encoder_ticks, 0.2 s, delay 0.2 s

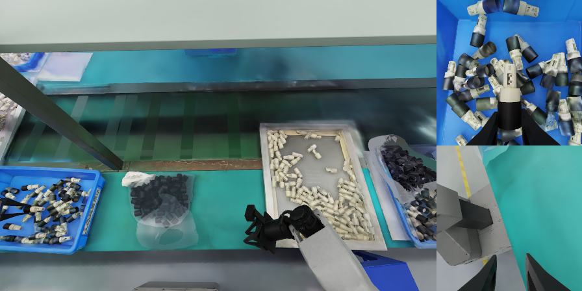R joints -13 -71 39 95 -35 -29 68, 417 -347 88, -15 68 -72, 82 -33 -48, 27. L joints 20 76 -41 -95 17 1 58, 508 408 126, 14 -51 -85, -99 -3 -14, 22. Camera 398 -261 806, 45 1 -89, -1 -100 -2
1901,1243,2488,3131,1649,1714,2821,27,2274,2915,1587,971,2239,2054,2713,22

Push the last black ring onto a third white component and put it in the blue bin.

1901,1243,2488,3131,1649,1714,2821,28,2264,2918,1592,1165,2302,1967,2802,17
